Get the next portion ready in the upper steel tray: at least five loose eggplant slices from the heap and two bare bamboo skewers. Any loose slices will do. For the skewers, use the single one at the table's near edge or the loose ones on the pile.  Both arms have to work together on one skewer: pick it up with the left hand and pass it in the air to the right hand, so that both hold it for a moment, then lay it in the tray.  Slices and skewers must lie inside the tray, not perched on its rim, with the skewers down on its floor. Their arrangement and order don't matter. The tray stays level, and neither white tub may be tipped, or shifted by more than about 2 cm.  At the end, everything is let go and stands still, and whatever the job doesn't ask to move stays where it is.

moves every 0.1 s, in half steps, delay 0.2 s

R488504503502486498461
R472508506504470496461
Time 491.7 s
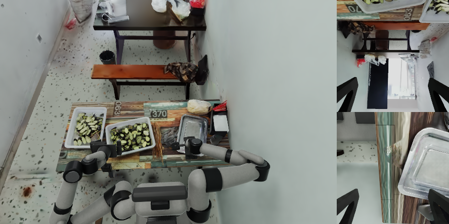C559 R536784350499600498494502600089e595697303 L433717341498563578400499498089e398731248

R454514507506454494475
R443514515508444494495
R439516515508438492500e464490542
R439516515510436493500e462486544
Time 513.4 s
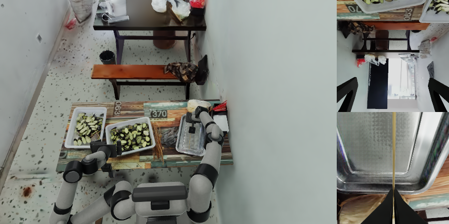C559 R551807417502597525401498516001e557711337 L433717341498563578400499498090e398731248

R525560491
R507570484496498504499
R509572480
R503550482496498502514
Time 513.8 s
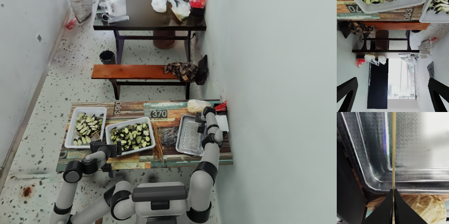C559 R565813419506596526402501521001e557719338 L433717341498563578400499498090e398731248

R495526486496498502511e504530492
R486510493498496504508
R492504500
R496504496
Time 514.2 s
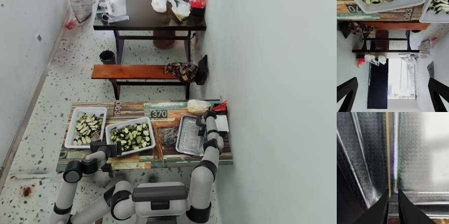C559 R567820416506597524402501521011e559728336 L433717341498563578400499498090e398731248

R496504496
R498476498
R498446502
R512428509
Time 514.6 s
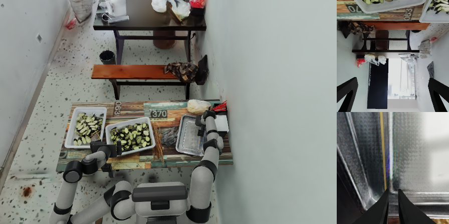C559 R565821415504597523402500520011e560728335 L433717341498563578400499498090e398731248

R521422517504504496500
R516458505
R508488498
R502502496
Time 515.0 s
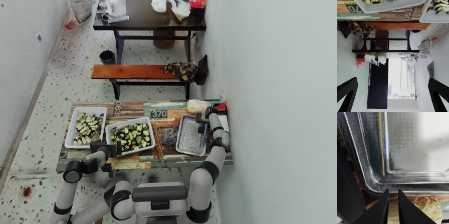C559 R565809417504597524402499520011e566720334 L433717341498563578400499498090e398731248

R502504494
R502504494
R502504494
R502502496
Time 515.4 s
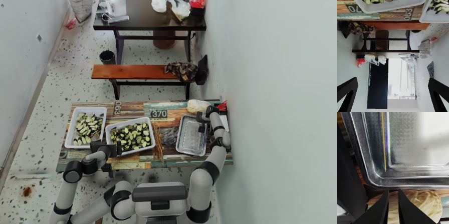C559 R565807417505597524402499520011e566719334 L433717341498563578400499498090e398731248

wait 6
Le500500500
L496500504500498498500e500500502
L492502508e498502504
L487502513498496494500e498502506
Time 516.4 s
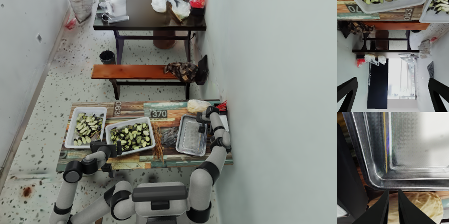C559 R565808417505597524402500520011e567719333 L433718341498563578400499498090e397731248

L485500517500494492500e498504508
L479500523500492492500e497506510
L477500525501490490500e497506512
L474502527501488488500e497508512
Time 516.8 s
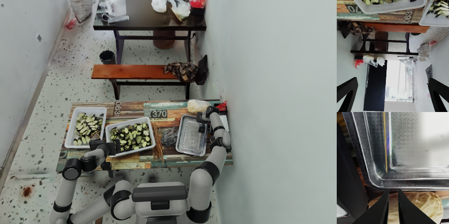C559 R565808417505597524402500520011e567719333 L430719344499565576400503496090e397731249

L468504530501488488500e497510514
L466506534499488488500e495508516
L468506536499486486500e495508518
L468508538499486486500e495510520
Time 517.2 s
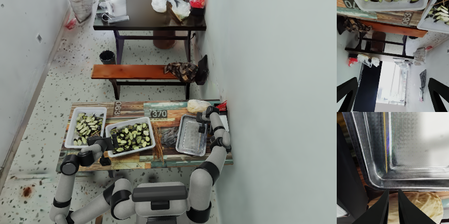C559 R565808417505597524402500520011e567719333 L426721349499566575401511489090e396733252

L468514540499486484500e497512522
L468516542499484484500e497512522
L472518543497486484500e497512524
L476520545497488484500e496510528
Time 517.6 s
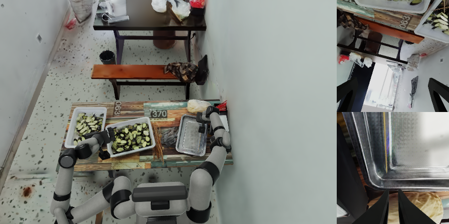C559 R565808417505597524402500520011e567719333 L420725358500568573405522479090e395735257

L475524547495486484500e496512530
L483528547495486484500e496512532
L489530547495488486500e498510532
L495532548493490486500e498510534
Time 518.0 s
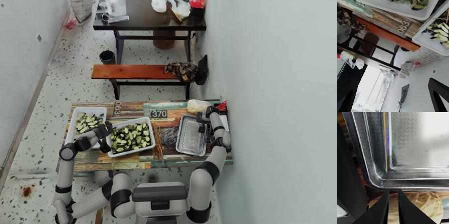C559 R565808417505597524402500520011e567719333 L416732367503572569410532470090e394737262

L501534548493490486500e498508536
L507534546493490488500e500508536
L518538545491492487500e502506538
L526538543491494489500e502504540
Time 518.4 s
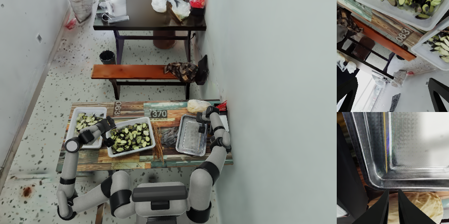C559 R565808417505597524402500520011e567719333 L417742376506576564416539462090e394739269

L532536542490496491500e504504540
L540538538490496491500e504502540
L546538537490498493500e506500540
L554536531490500497500e506498540
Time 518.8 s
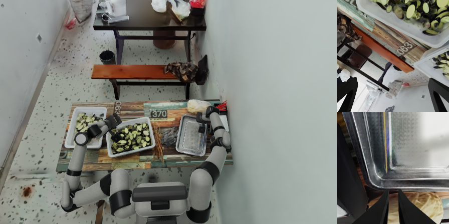C559 R565808417505597524402500520011e567719333 L424752384511581557420542456090e394740277

L561534527492500498500e508496540
L565532522492502500500e508494540
L571532516492506502500e510494541
L571530512494506504500e512492541
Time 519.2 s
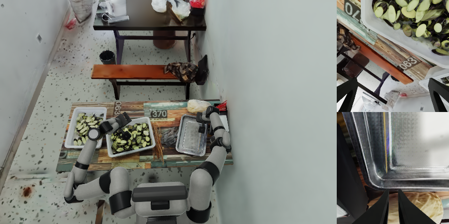C559 R565808417505597524402500520011e567719333 L436763389513586550421540453090e396739285

L570528506494506506500e512488539
L572528498494508506500e512486537
L571526492494508508500e512486535
L569526488495508510500e512484533
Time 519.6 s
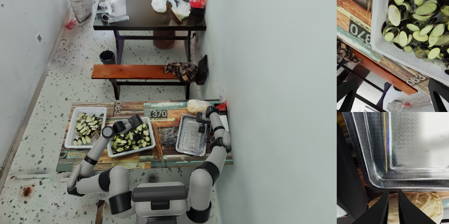C559 R565808417505597524402500520011e567719333 L453771389514589543418535455090e398738292

L565526482497510512500e512484531
L561524477497510512500e512482529
L557522475497510512500e512482529
L552520473499510512500e513480527
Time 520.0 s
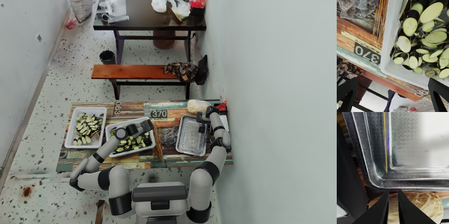C559 R565808417505597524402500520011e567719333 L468779384511592537413527460090e400735298

L546520468501510512500e511480523
L540522466501512514500e511480521
L536520466501512514500e511480521
L530518468503510512500e511480519
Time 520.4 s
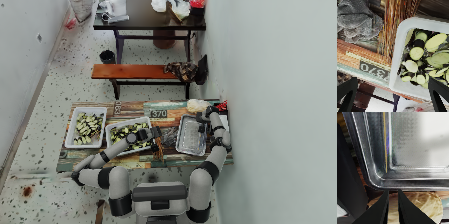C559 R565808417505597524402500520011e567719333 L479785376507594535408519467090e403731303

L526516467503510512500e509480517
L520516467503510512500e509482515
L516514471503510512500e509484515
L512514473503508510500e507484512
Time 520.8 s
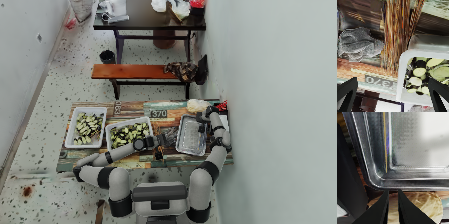C559 R565808417505597524402500520011e567719333 L485791367502594535404511475090e405728306

L509512474503508510500e507484510
L505510478504508508500e506486508
L503508482504506508500e506488508
L501506486504504506500e506490506
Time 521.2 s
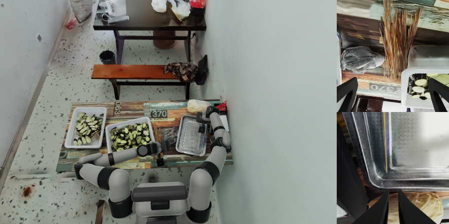C559 R565808417505597524402500520011e567719333 L488794359498594535402505482090e406725308

L501504488502504506500e504492506
L500502494e504494504
Le504496504
Le502498502
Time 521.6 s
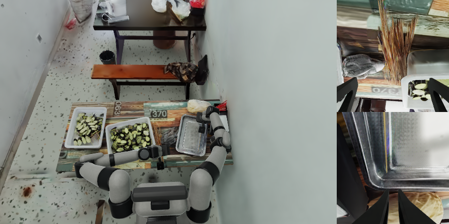C559 R565808417505597524402500520011e567719333 L489796355496593536401501486090e407723309

L496500504
L498500504
L498500504
hold
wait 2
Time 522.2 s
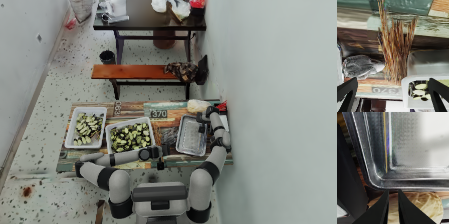C559 R565808417505597524402500520011e567719333 L489796355496593536401501486090e407723309

hold
hold
L500532496504500502460
L500562494508498502460
L505594484508496500460
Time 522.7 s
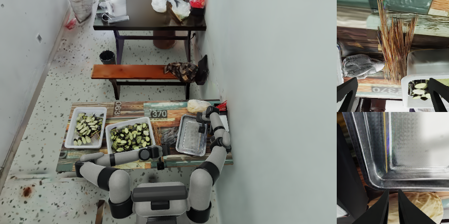C559 R565808417505597524402500520011e567719333 L488796356494592538401500485082e408724309

L513608481510496499462
L513594479508498498477
L515572481504498498493
L513534491
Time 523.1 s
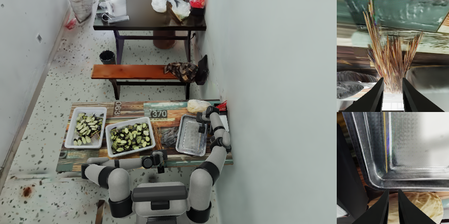C559 R565808417505597524402500520011e567719333 L487814355490588546402498482019e411733308

L510510495
L508500498
L508500498
L508500498
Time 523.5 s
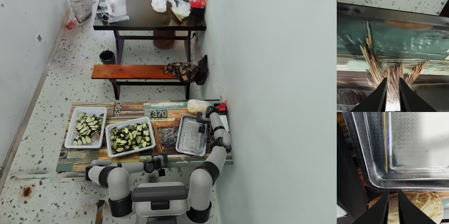C559 R565808417505597524402500520011e567719333 L488821354489588547402497481015e413738307

L504500496
hold
hold
hold
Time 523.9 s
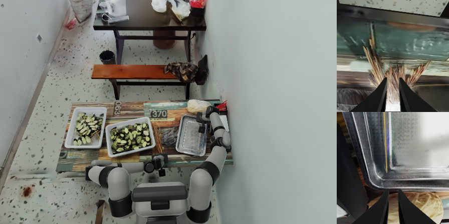C559 R565808417505597524402500520011e567719333 L488821353490588547402498482015e413739307

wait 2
L504502500500502498500
L508504500500504496500
L504508500
L498508502
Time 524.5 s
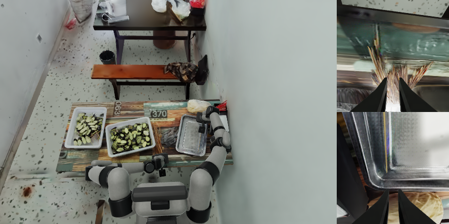C559 R565808417505597524402500520011e567719333 L490821353492588547402501483015e413739307

L494512502
L496512502
L498512500
L498510500
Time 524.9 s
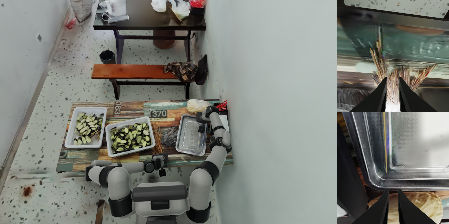C559 R565808417505597524402500520011e567719333 L490822354493588547401502483015e413739306

L498508500
L498510502
L498510502
L498510502
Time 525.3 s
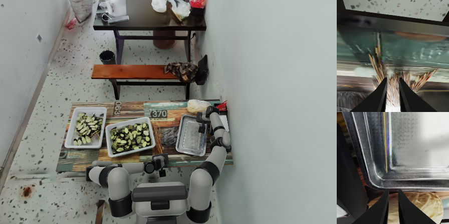C559 R565808417505597524402500520011e567719333 L490823353493588547401501483015e414740306

L500500500
L500500500
hold
hold
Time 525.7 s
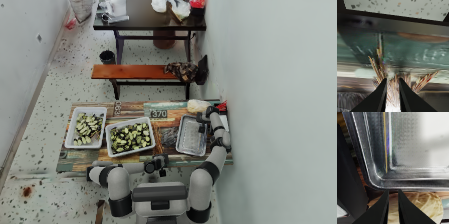C559 R565808417505597524402500520011e567719333 L490823354494588547401502483015e414740306

hold
L498504500
L498504500500500500485
L496504500500500500485
L496504500
L498502500
hold
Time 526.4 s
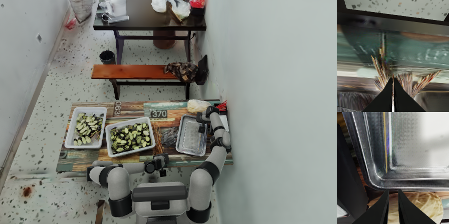C559 R565808417505597524402500520011e567719333 L491823354494588547401502484001e414740307

hold
L498492500
L500484500
L500484500
L500490500
L498494500
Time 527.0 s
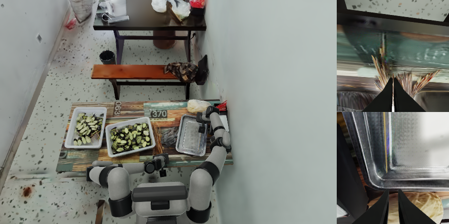C559 R565808417505597524402500520011e567719333 L491823353494588547401502484001e414740306

L500494500
L500494502
L500494502
L500496500
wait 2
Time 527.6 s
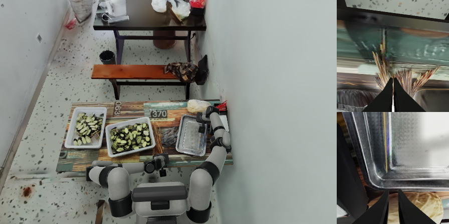C559 R565808417505597524402500520011e567719333 L491822354494588547401502484001e414740306

hold
R479492487502498500514 L500478500
R457482474502496498514 L500458500
R438466459504496498509 L508434504
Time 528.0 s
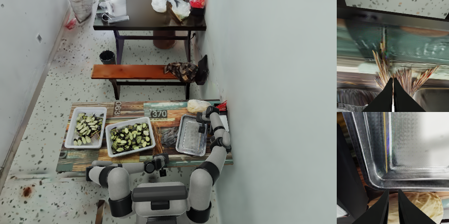C559 R564808416505597524402500520014e568718333 L491821353494588547401502483001e413739307

R428446458508496498500 L512422505500504500500
R412450457506494498500 L547432515502522500500
R404462461506494496500 L575452524502540500500
R391470470506494498500 L575470522502536498500
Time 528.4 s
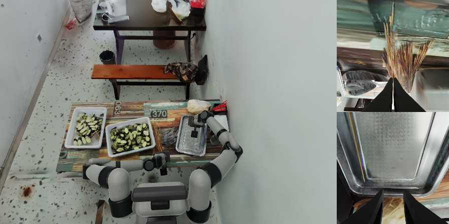C559 R548803406503597525401499516025e577714326 L493808353496588547401502487001e412734309

R383476476506494500500 L563476519502526496500
R385482482506494500500 L532492510500512500500
R379486479504492500500 L514498505
R407488487504494500500 L504502502
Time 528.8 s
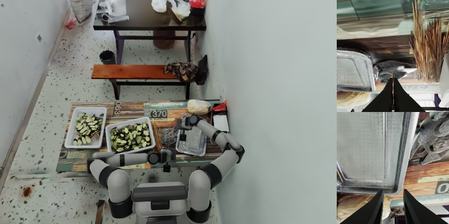C559 R528798399504596529401501512025e578712325 L505803357505588547400501508001e416731315

R430490490504494500500 L502502502
R468494496 L502502502
R492498500 L502502502
hold
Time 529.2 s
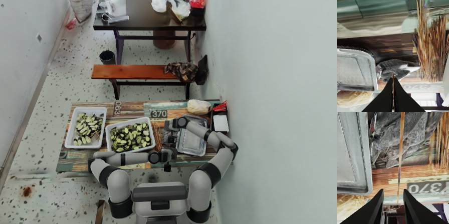C559 R510796396502595531400500508025e573714329 L506802357506588547400501509001e417731315

hold
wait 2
R498516502
R498532502
R500542502500502500500
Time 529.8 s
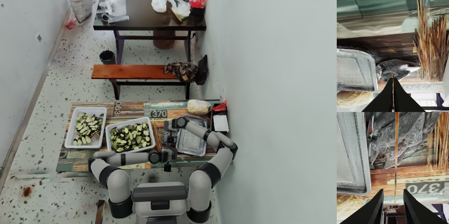C559 R509796396502595531400500508025e572715329 L506803357505588547400501509001e417731315

R494548496
R492530498498502504475
R494512498498500504475
R496502502500500502488
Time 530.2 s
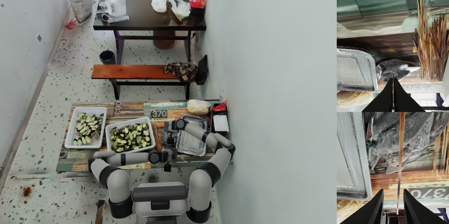C559 R510803397504595531400501509019e571718329 L506802357505588547400501509001e417731315

R500504502
hold
hold
hold
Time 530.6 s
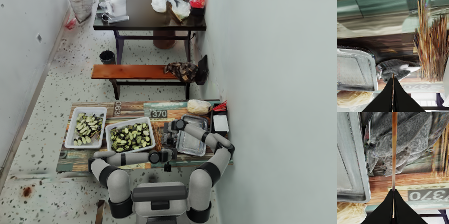C559 R509803397504595531400501509001e571719329 L506802357505588547400501509001e417731315

hold
hold
hold
hold
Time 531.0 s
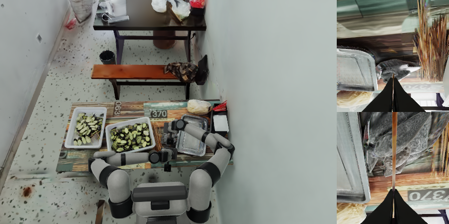C559 R509804397503595531400500509001e571719329 L506803357505588547400501509001e417731315

hold
L500500500500500498520
L500500500500500498520
L502500500500500498514
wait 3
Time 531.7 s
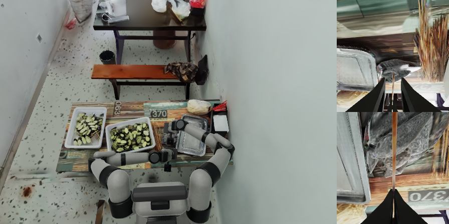C559 R510804397503595531400500509001e571719329 L506802357506588547400502509020e417731315

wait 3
L494472496
L489446489
R528502506500502500499 L449428489498496502500
R557506511500504500499 L410430491496490504500
R603512522500508500499 L374454497492486506500
R633518525498510498499 L364474497490486503500
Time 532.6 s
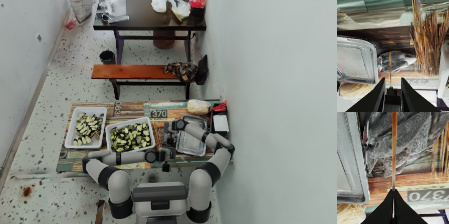C559 R511804397502595531400499509001e572719329 L501791354507589545400504508020e411724312

R647524524498512498499 L358480494490484503500
R641524522498512498499 L362478492490484501500e460388418
R623528519496510498499 L364476495490486501500e476390419
R603532516496508500499 L358474498490486503500
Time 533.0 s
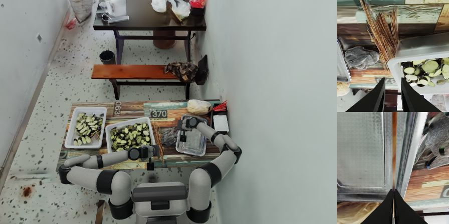C559 R535807403504595531401499515001e577717325 L476785353503592539400504498020e398705298

R568544506 L356476500492484504500
R540554498 L360476496490482501500
R512558495 L362478494488482501500
R504554496 L362476496490484501500
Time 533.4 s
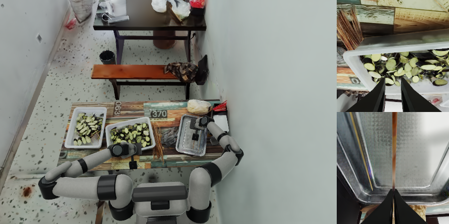C559 R556813407507595530402500521001e579718324 L450781351500595532401504489020e395688282

R500532496500500502514 L364476493490484501500
R496514494500500500511 L364476491490484501500
R496502498500500500508e496494504 L370476493490486501500
R496502500e494494504 L376478493490486499500
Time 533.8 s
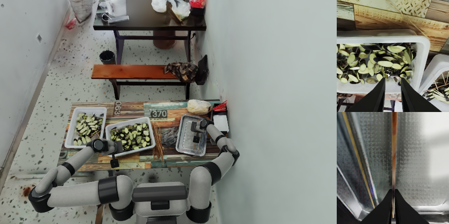C559 R558821406506595529402500521007e576723325 L423776350497597524402503478020e396680273

L410484495492488500500
R498496504 L434490494494490500500
L474498495
L490502497
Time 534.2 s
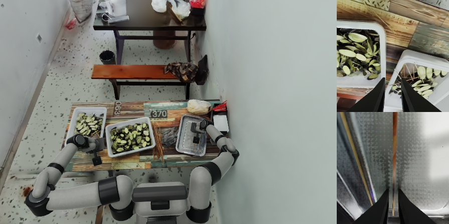C559 R558822405507595529402501520011e576723325 L400771350494598519405500470020e396678270

L502506496
L502506496
L502504496
L502504496
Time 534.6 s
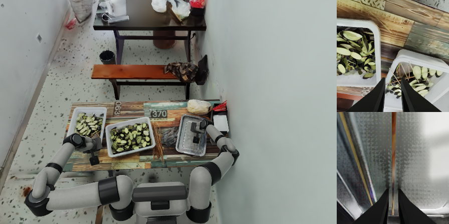C559 R557822406507595529402500520011e576723325 L397771350494598518405500468020e396678270

L502504498
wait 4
R496474500
R492448498
R456430492498494500527
R433432482494488498527
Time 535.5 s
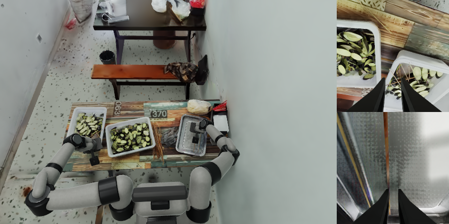C559 R555819405505596529402499520011e577721325 L398771349495598518405501468020e396678270

R399454470490482497516
R382472467488480499500
R374480465486478499500
R374480463486478499500
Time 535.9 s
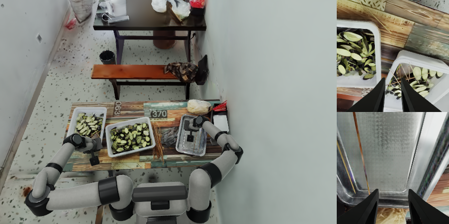C559 R541808401504597525401501513038e577715326 L398771349495598518405501468020e396678270

R372476465488478499500
R372476465490478499500
R372478465488478499500
R374478463488478499500
